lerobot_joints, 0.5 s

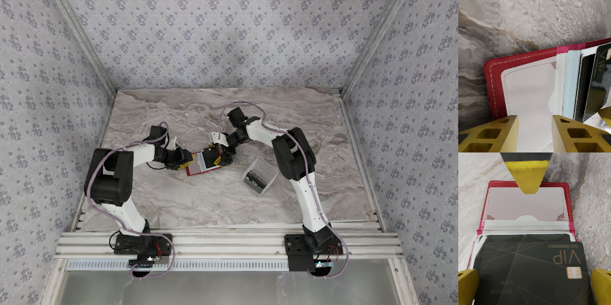R joints 31 134 98 -35 -49 -66, 358 62 34, -21 75 -62, 96 27 0, 84. L joints -8 100 49 -18 37 -29, 324 164 24, 20 -62 -76, 19 -74 65, 23. Camera -167 -1 955, 50 0 -87, 0 -100 0
{"right_j1.pos": 31.2, "right_j2.pos": 133.5, "right_j3.pos": 97.6, "right_j4.pos": -34.8, "right_j5.pos": -48.7, "right_j6.pos": -65.5, "right_grip.pos": 91, "left_j1.pos": -8.3, "left_j2.pos": 100.2, "left_j3.pos": 49.0, "left_j4.pos": -18.5, "left_j5.pos": 37.0, "left_j6.pos": -29.1, "left_grip.pos": 24}

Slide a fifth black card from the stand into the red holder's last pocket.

{"right_j1.pos": 31.6, "right_j2.pos": 132.8, "right_j3.pos": 95.6, "right_j4.pos": -34.2, "right_j5.pos": -48.3, "right_j6.pos": -64.9, "right_grip.pos": 88, "left_j1.pos": -8.4, "left_j2.pos": 100.9, "left_j3.pos": 48.8, "left_j4.pos": -20.0, "left_j5.pos": 35.2, "left_j6.pos": -29.0, "left_grip.pos": 24}
